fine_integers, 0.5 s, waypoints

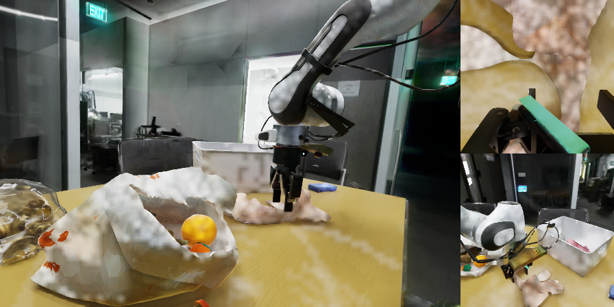R 431 -108 46, -1 1 -100, -86 52 1, 68. Camera 84 473 267, 69 -71 -13, -71 -70 7
43054,-10848,4625,15442,-27321,-190,6831

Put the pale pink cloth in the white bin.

42741,-10860,2206,15376,-27397,18,6764
